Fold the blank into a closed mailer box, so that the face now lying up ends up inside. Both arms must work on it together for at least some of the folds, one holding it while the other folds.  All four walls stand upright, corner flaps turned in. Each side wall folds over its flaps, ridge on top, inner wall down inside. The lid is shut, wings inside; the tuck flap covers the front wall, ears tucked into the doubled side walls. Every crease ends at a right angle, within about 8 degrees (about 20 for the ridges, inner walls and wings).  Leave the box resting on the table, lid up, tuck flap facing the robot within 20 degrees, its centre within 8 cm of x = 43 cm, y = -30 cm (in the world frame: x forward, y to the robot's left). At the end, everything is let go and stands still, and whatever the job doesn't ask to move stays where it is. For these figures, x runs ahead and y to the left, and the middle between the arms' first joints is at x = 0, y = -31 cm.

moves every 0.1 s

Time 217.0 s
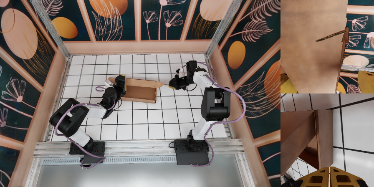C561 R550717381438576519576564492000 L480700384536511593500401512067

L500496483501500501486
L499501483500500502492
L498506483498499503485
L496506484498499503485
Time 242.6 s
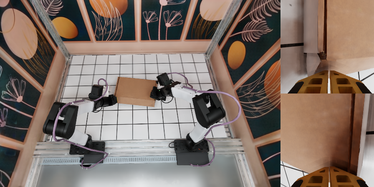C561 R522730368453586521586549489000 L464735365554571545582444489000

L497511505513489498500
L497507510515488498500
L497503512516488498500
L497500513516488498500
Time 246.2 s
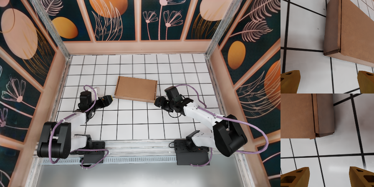C561 R534726352459582540585551484054 L451727363548558566580440494069

R499468507523509510524 L501486487492512497500
R501471500521508510509 L498480492495510496500
R501470501520508510500 L498476496498509496500
R499470505518507509500 L500478496499508497500
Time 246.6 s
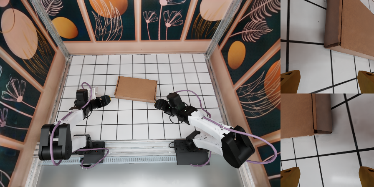C561 R536725349460576552582554484070 L449725361552562558579438495069

R498472506516506509500 L502480496499507497500
R498473506515505509500 L502480497500507497500
R498474505514505509500 L501479498501506497500
R497474504514504509500 L500478500502506497500
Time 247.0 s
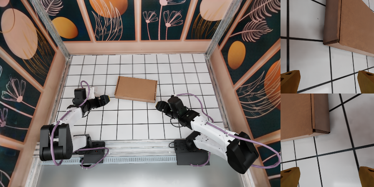C561 R538724347461572557581556484070 L448724360555563555578437495069

R497474504514504508500 L500478500502505497500
R496476506513503508500 L501479500503505497500
R495477508511502508500 L502481500503505498500
R494477509510502508500 L503483501503504498500
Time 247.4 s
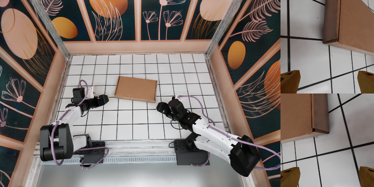C561 R539724345462570560581557484070 L447723360556564553577437495069

R493476509510501508500 L503482502504504498500
R493476509510501508500 L503482502504503498500
R492476509510501508500 L503482503504503498500
R492479508508500507500 L502485503504503498500
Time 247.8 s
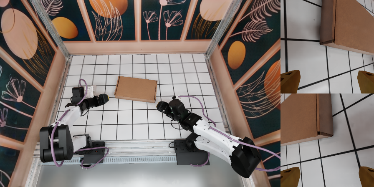C561 R538721346461566564579560486070 L448720360557562554577436492069

R494485506506500505500 L502491501502502499500
R496491504503500503500 L501497499
R498494503
R499497502
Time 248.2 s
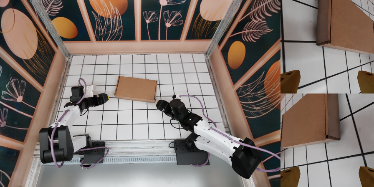C561 R537718348459562566577563488070 L448718360559561553576436491069

R499498501
hold
hold
hold
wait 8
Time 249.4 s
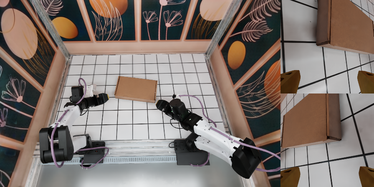C561 R537718348458562567576563489070 L448718360559561553576436490069

hold
hold
hold
hold
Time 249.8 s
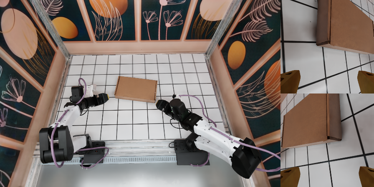C561 R537717348458562567576563489070 L448718360559561553576436490069

done
